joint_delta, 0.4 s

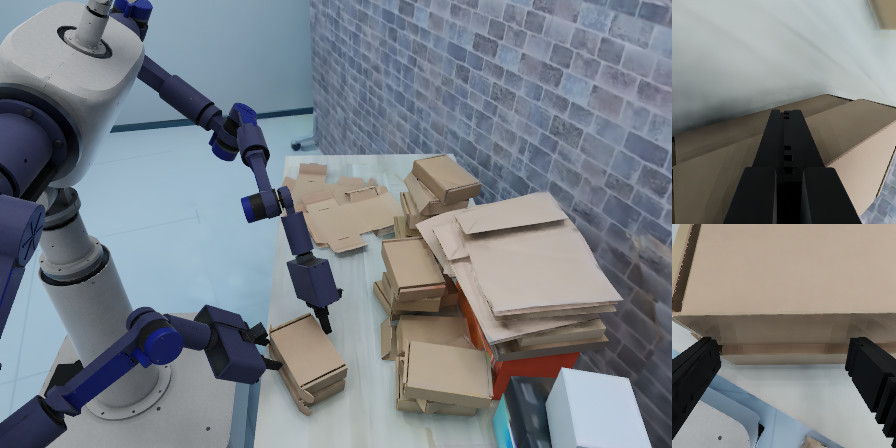R joints -78 44 80 -142 23 59 19, 348 -292 65, 63 29 -72, 42 -91 -1, 58. L joints -4 116 -2 -49 -50 50 -105, 465 -237 70, 25 -52 -82, 34 -75 57, 0. Camera 441 -903 867, 5 79 -62, 100 -7 0

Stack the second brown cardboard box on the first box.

R474470523478507491524499 L493498495506483498515500
